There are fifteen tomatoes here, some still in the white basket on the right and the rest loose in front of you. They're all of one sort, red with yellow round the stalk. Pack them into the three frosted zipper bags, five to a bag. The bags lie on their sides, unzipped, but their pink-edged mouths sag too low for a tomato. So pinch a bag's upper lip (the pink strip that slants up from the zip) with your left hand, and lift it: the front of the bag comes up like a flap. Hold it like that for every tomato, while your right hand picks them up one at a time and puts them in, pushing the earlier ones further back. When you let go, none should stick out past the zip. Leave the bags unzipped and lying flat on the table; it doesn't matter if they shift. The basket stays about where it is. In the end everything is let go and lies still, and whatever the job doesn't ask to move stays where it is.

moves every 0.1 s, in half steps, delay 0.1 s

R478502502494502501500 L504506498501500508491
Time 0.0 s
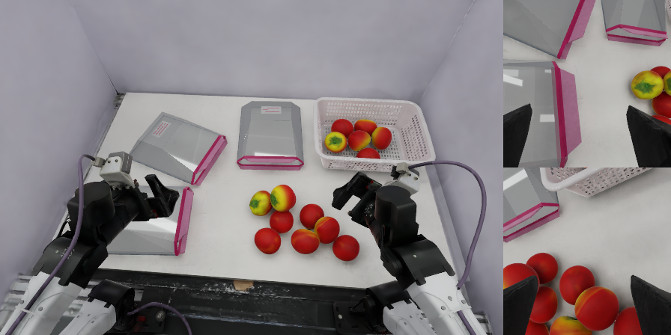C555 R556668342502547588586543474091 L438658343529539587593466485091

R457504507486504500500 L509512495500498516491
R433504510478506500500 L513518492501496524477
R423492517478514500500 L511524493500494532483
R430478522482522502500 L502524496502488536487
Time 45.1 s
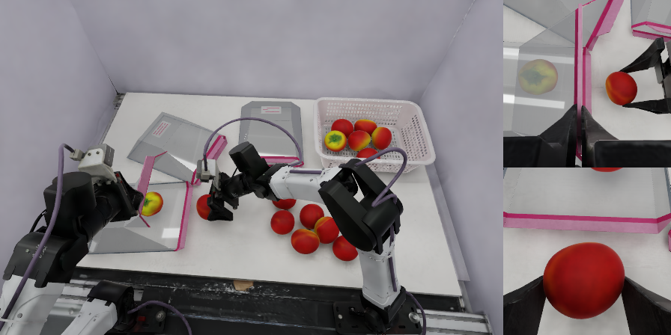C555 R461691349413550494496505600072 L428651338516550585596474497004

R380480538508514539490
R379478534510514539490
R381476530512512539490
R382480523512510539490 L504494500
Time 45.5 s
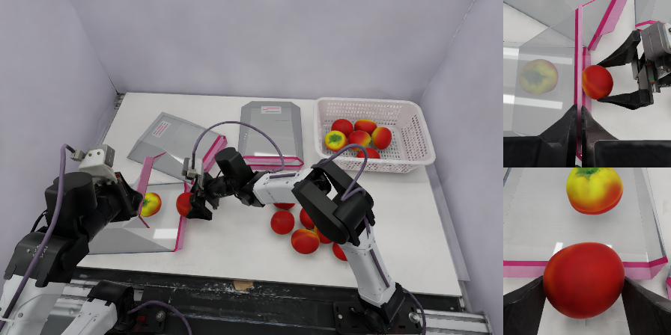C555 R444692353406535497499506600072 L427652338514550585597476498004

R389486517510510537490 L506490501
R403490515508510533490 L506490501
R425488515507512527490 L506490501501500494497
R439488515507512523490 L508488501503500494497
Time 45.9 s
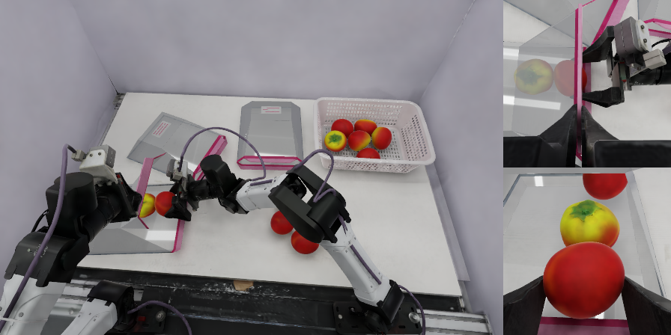C555 R429693353402521498498504600072 L427652338514551585597477498004

R447488512506510519490 L508490501
R451488512506510517490 L506490499
R457490509506510515490 L504492500
R464492506506510513490 L504494500
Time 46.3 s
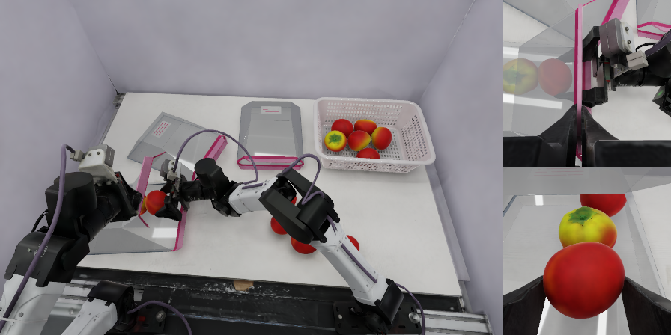C555 R423693354401515498499503600072 L427651339514550586597476499004

R468492506505510511490 L504496500
R468492506505508509490 L504496498
R475492507505508509490 L504496498
R479492506505508507490 L502498498
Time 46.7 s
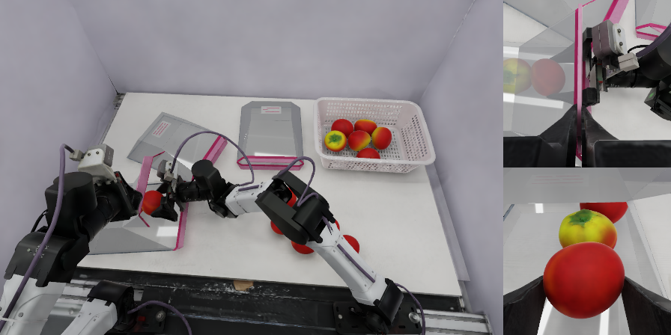C555 R420693355401512499499503600072 L427651339514550586597475499004

R488492503505508507520
R494492505505508507520
R494492503505508507519
R494492503505508506500
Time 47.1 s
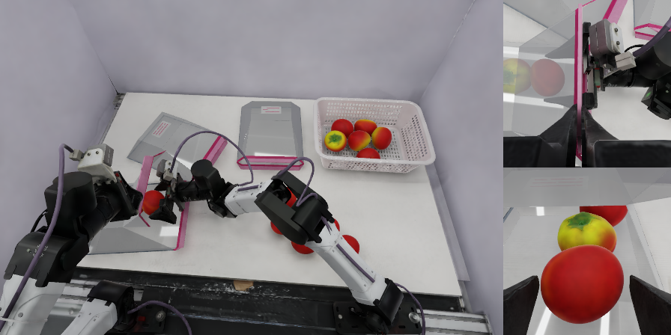C555 R420693355401512499499503600090 L428651339514549586597474499004

R494494503505510506500
R494494503505508506500
R494496503505508506500
R494496503505508506500
R494496503505508506500
R496500502504506504500
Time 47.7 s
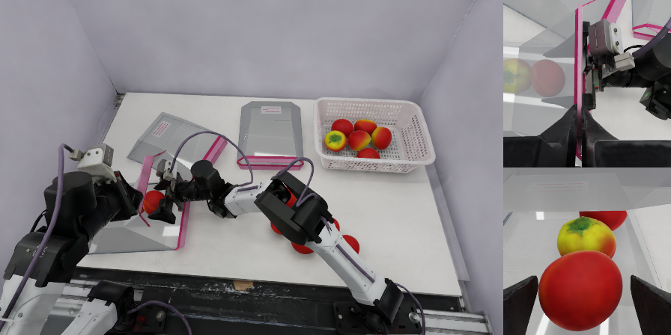C555 R419692355401510500500502600091 L428651339515549586596474498004

hold
R500504502
R502506502
R502506502
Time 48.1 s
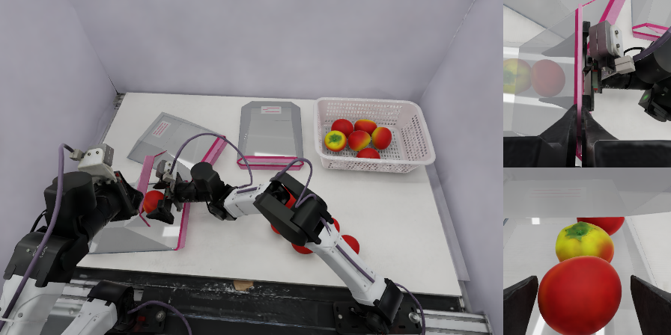C555 R419691355400508502502501600091 L428651339515549586596474498004

R502506502
R522498500499500490500
R544490499498500484500
R570476500499500474500
R583438503503500473500
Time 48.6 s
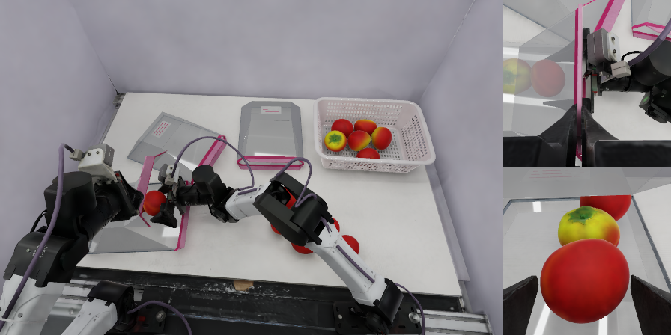C555 R421695354401512502502503600091 L428651339515549586596474498004

R588408512505500473500
R596410513505500473500
R599436505503500470500
R606462492498498464500
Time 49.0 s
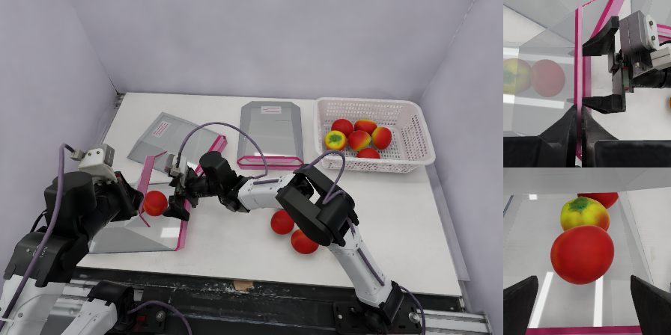C555 R433686355403525505505501600091 L428651339516549586597474497004

R583484487497496470500
R585484482495498472500
R590482480495502474500
R604478476493504475500
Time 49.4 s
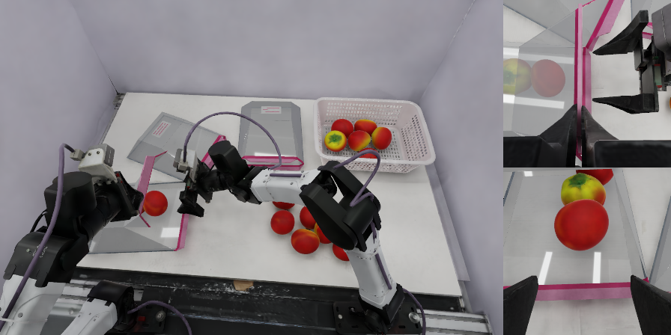C555 R444683353408538505506501600091 L428651339516549586597474497004

R583470485498504482500
R583466485498506486500
R586478476496510486500
R603488466494512483500
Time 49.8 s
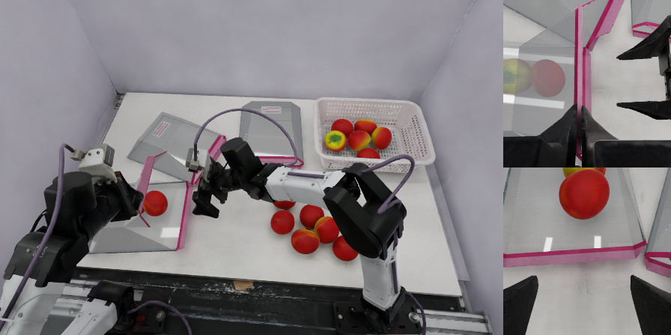C555 R456681351411545507509502600091 L428651339516549586597474497004

R582482477497510488500
R578474481497512490500
R582476479497512490500
R599486469494514487500
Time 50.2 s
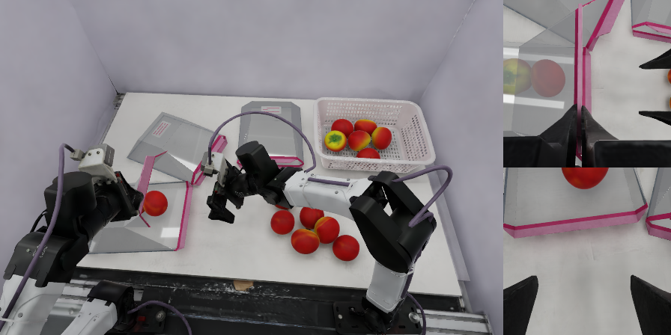C555 R467680347415551512516503599091 L428651339516549586597474497004

R580484475495510489500
R578480477495512489500
R582486475495512489500
R601494464490514485500
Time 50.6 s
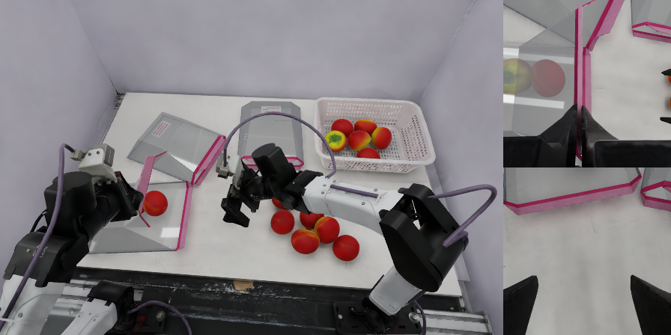C555 R476678345417554517521503598091 L428651339516549586597474497004

R583494470492512487500
R581488471493512489500
R583492468492512487500
R600498460488514483500
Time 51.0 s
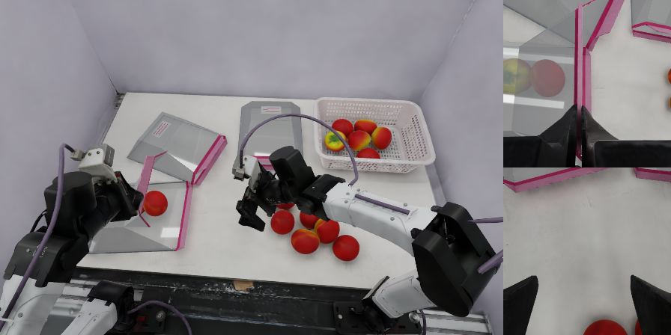C555 R487676341421557522529503596091 L428651339516549586597474497004

R581496467490510487500
R581494465490510487500
R586502460488510485500
R601506454488512481500
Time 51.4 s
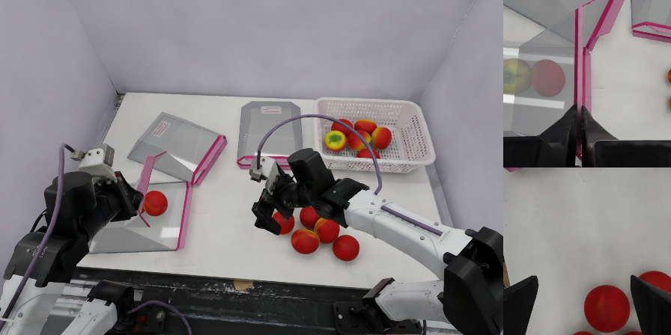C555 R499674338426561527536503593091 L428651339516549586597474497004

R582504460490510485500
R582506458488508485500
R586514456486510483500
R601518452484512482500
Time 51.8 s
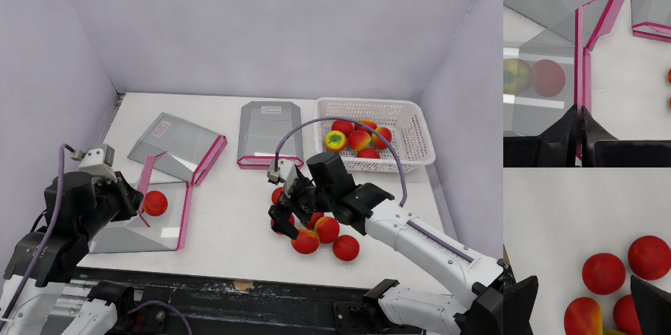C555 R511673335431565531543503590091 L428651339516549586597474497004

R579514455486508485500
R579516451488506487500
R581524449486506485500
R596528445484510484500
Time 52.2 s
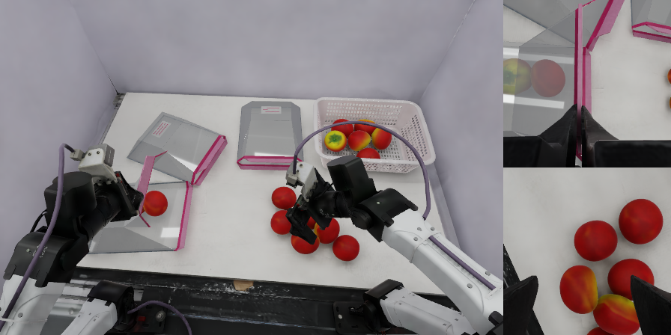C555 R521672332436569535549502587091 L428651339516549586597474497004

R573520451486506487500
R571522448485504490500
R572528444483504490500
R586532440483508488500
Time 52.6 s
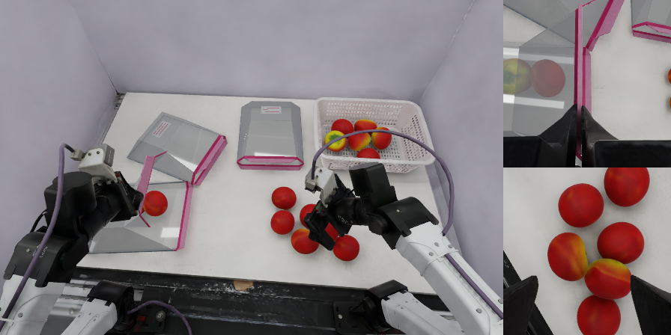C555 R535675329445574539557499582091 L428651339516549586597474497004

R562524443485502494500
R552524440485498496500
R544526443484496498500
R546526444484498498500
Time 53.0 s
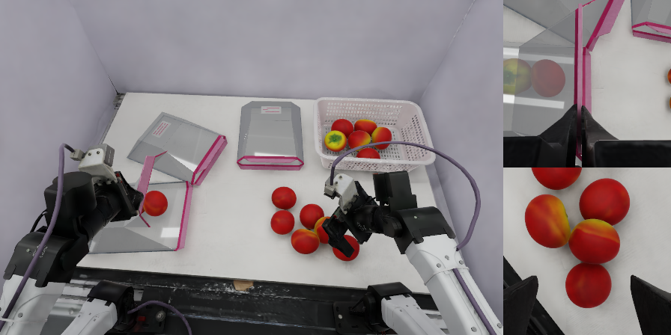C555 R547678326454578542564496577091 L428651339516549586597474497004

R536522446484496500500
R522518449486492502500
R513516454489492505500
R505514457489492507500
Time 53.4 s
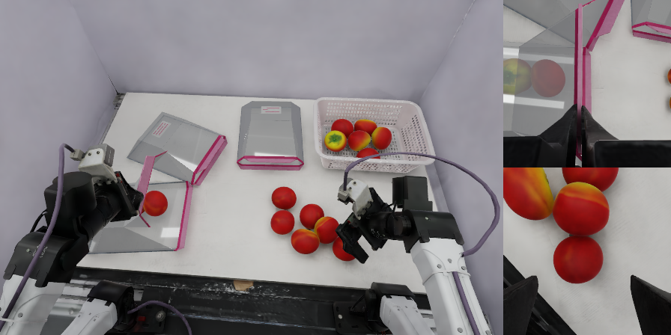C555 R556681323460581542567495574091 L428651339516549586597474497004

R501510460489494507500
R496508464491494509500
R496506464491494509500
R496508466491494509500
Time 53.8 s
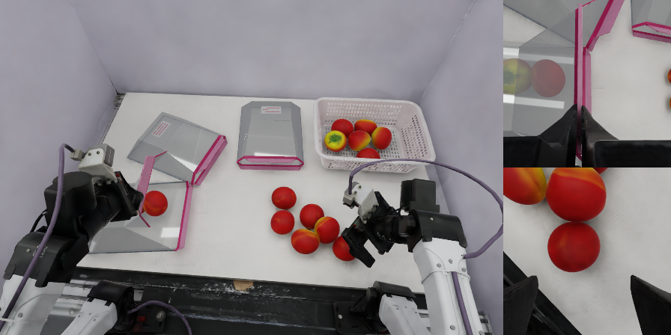C555 R560682321462583541568495573091 L428651339516549586597474497004

R494506466491496511500
R486506469491494511500
R480504470491494513500
R477504472491492513500
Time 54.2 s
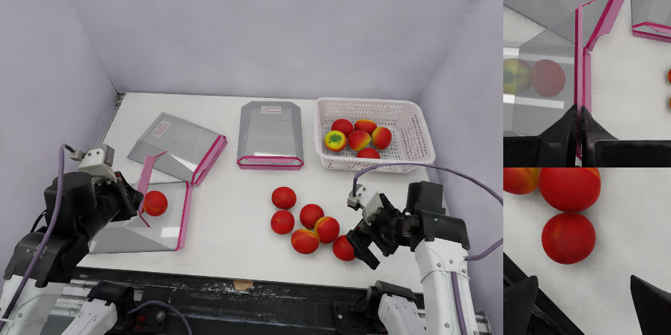C555 R562683320464583542568494573091 L428651339516549586597474497004

R475502473491494513500
R477502474492496515500
R477502474492496515500
R479502476491496513500
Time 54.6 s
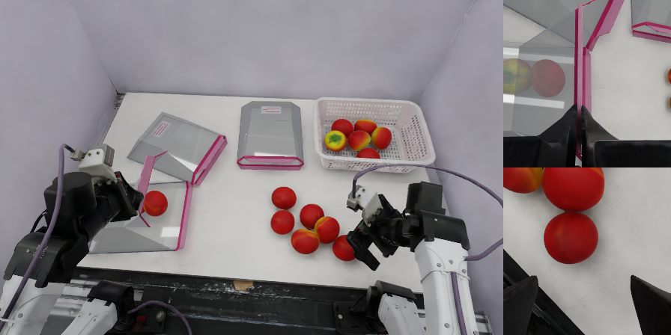C555 R562683319462583541568495574091 L428651339516549586597474497004

R484500482493496509500
R488500487495498507500
R493500495
hold
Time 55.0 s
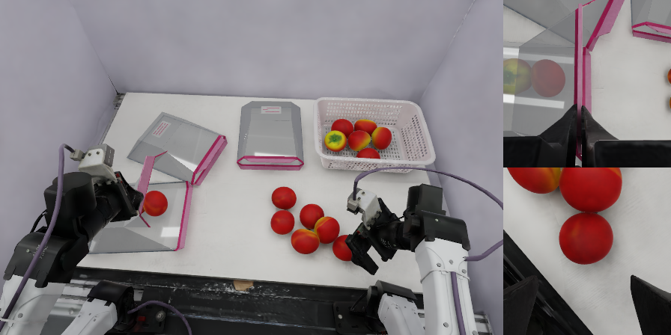C555 R560683317458583537567500575091 L428651339516549586597474497004

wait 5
R502498502
R504498502
R504500502
R502500502
R499510506
R495522511
R490546517
R485562524
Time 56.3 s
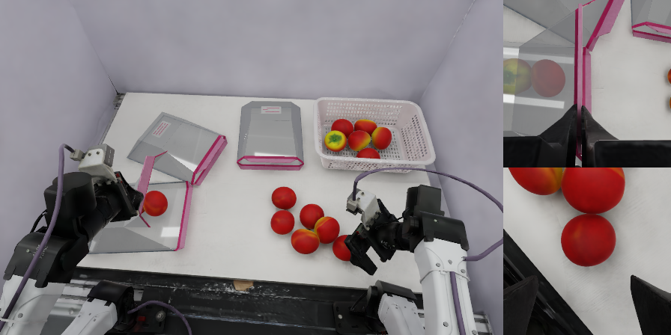C555 R559685316456582537566502575091 L428651339516549586597474497004

R485570530
R488568540505504493500
R493556543509506493500
R497546543509506493500
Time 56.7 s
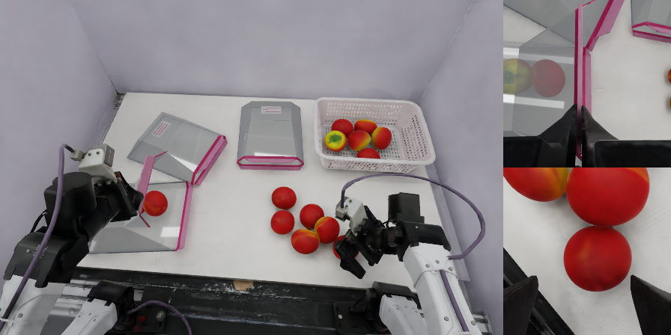C555 R555696317455583534564504576091 L428651339516549586597474497004

R500532538509508495500
R502524534509506495500
R503516528507506495500
R502512522507504495500
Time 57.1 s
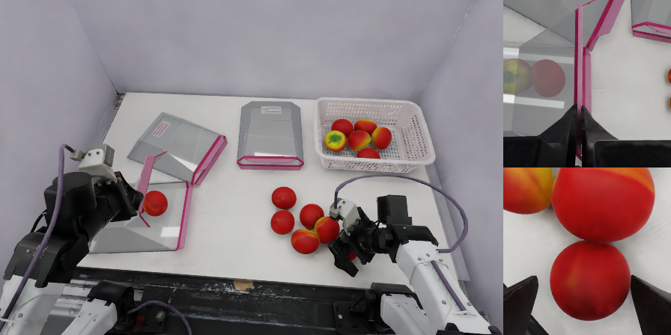C555 R553702320456583534566504575091 L428651339516549586597474497004

R504508518506504495491
R504508514506502495491
R503506510504502496460
R503504508504502496460
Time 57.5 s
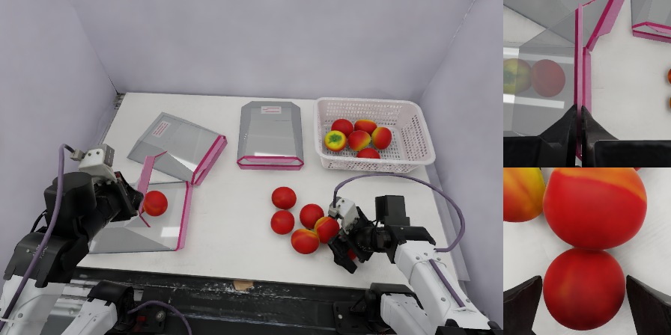C555 R553702322456582536567503575083 L428651339516549586597474497004

R505504506502502496462
R505504506502502496466
R505504506502500496467
R504504504502500496467
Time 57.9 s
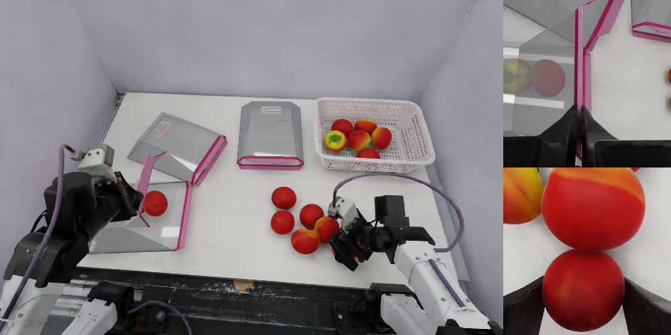C555 R553703322457582537567502574069 L428651339516549586597474497004

R504504502
R504502502
R502480500
R502456498
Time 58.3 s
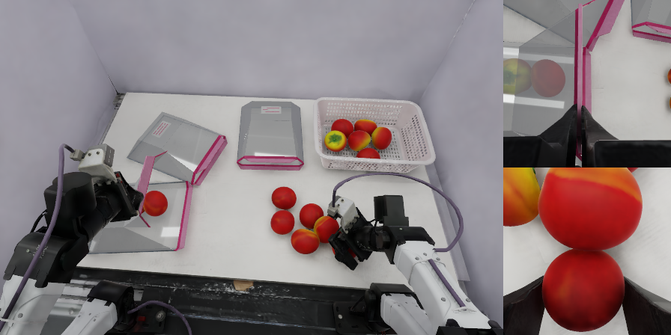C555 R553703323457582538567501574069 L428651339516549586597474497004

R502412498500496502490
R500370500503490508490
R496360502506486513490
R491380491504480518490
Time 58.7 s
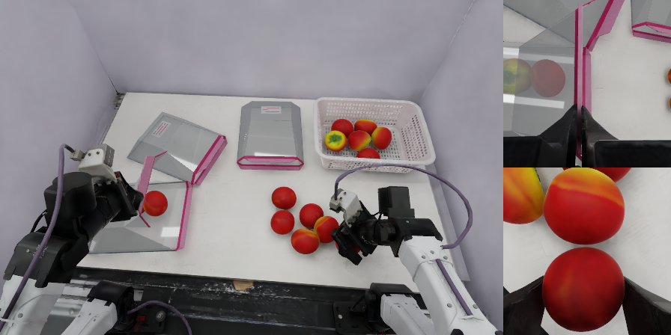C555 R554695324459583538567499575069 L428651339516549586597474497004

R483428476496482517490
R479460472494484515490
R477474478495488513490
R482474486499492512490
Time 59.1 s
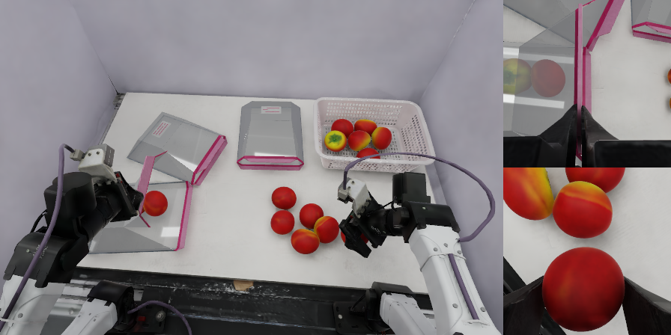C555 R555683324455581537563500577069 L428651339516549586597474497004

R483472494503492512490
R484472498505494511490
R488474499505496509490
R490482501505498507490
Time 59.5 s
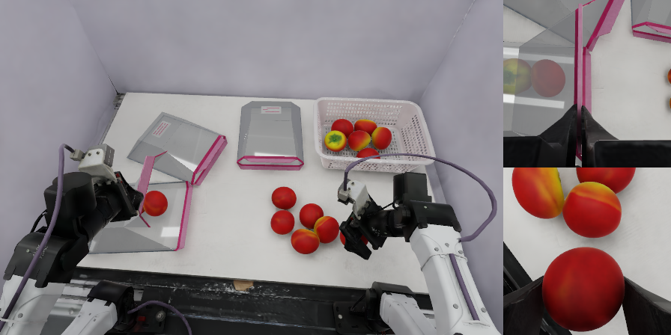C555 R554682323452580535561503579069 L428651339516549586597474497004

R494490499
R498496500
hold
hold
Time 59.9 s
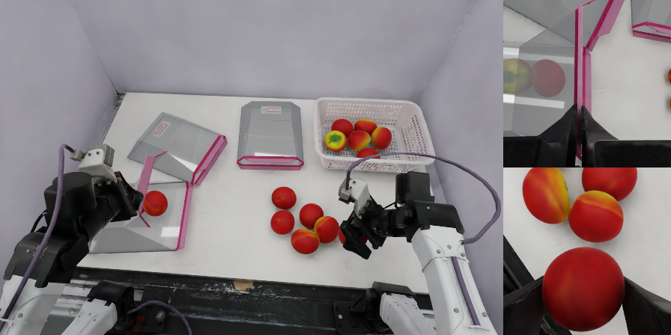C555 R553680322449578535560503580069 L428651339516549586597474497004

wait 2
R480496504500496500490
R459490509502492504490
R433484514503488508490
R418478519505490509490
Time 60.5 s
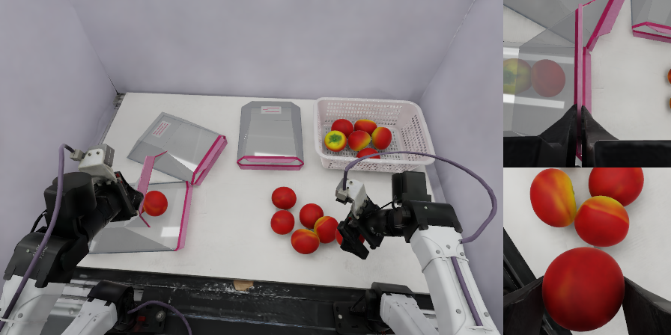C555 R549680322446578533557504582069 L428651339516549586597474497004

R415476528507494511490
R413478532509496511490
R416482538509500511490
R412484542509500511490
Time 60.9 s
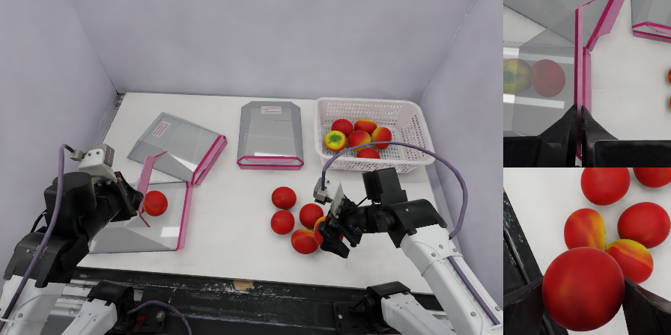C555 R535677322438574526546507589069 L428651339516549586597474497004

R438486539509504509490
R434488542511504509490
R428488542515502510490
R408490541515496512490
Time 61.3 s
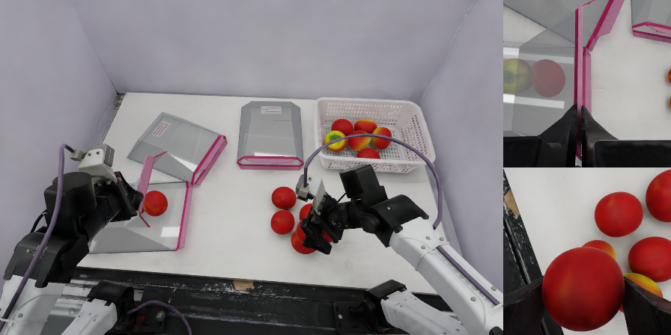C555 R525676324433571523541509591069 L428651339516549586597474497004

R428490538514500513490
R428494542514502513490
R422496543516500514490
R404502539516494516490
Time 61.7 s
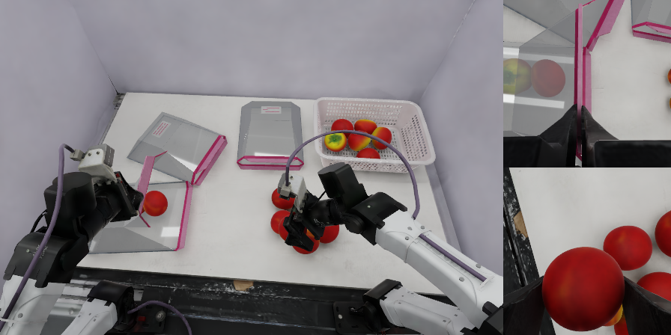C555 R514677326429567520536510593069 L428651339516549586597474497004

R423500535516498514490
R424498539516500516490
R418498538518500516490
R403508535516494516490
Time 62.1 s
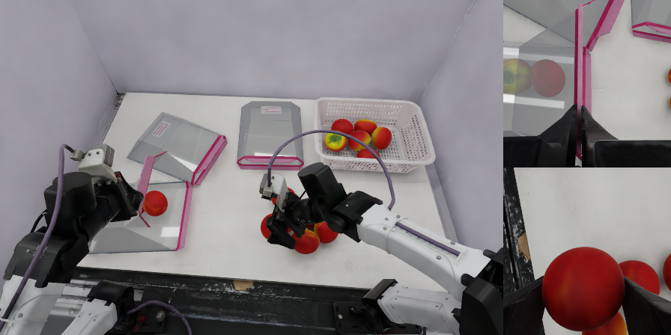C555 R503679328425563517529509595069 L428651339516549586597474497004

R421504531514498515490
R420494537516498518490
R410482540519498522490
R392486538519492524490
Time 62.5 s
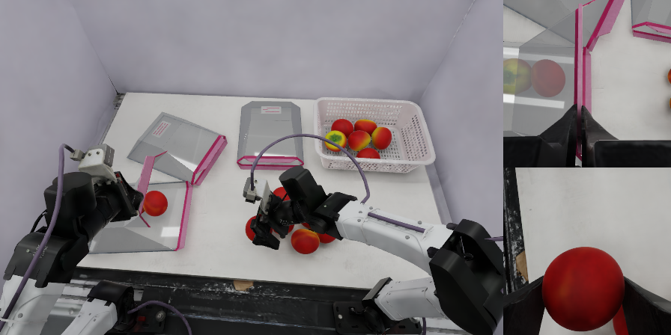C555 R493684329422561513524510597069 L428651339516549586597474497004

R413488530516494520490
R413486528514494521490
R407480529515494522490
R389482529515490526490
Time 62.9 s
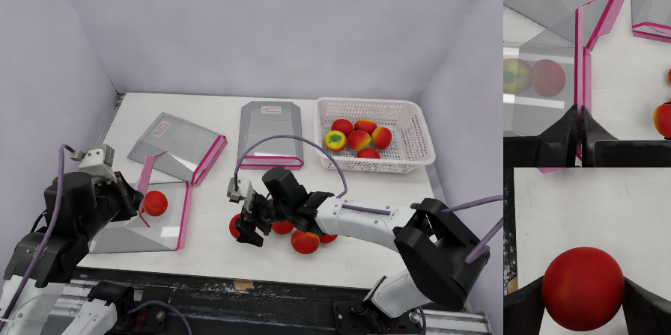C555 R482687332419557511518508598069 L428651339516549586597474497004

R410484520513492523490
R413486516513492523490
R407480517513490525490
R387478519513488527490
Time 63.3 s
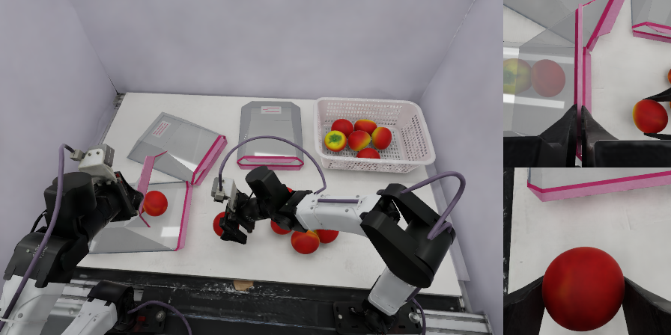C555 R471689334415553508513506599069 L428651339516549586597474497004

R409480514511490523490
R411482510509492525490
R408480508509494527490
R390482510510494531490
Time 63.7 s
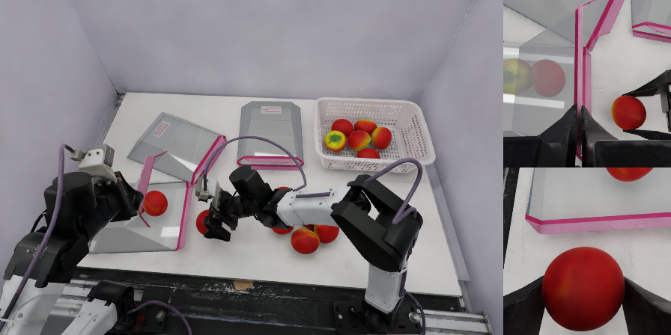C555 R459690337412547504506505600069 L428651339516549586597474497004

R410482504509496527490
R412480502507498529490
R408474504508502533490
R390474508508502539490
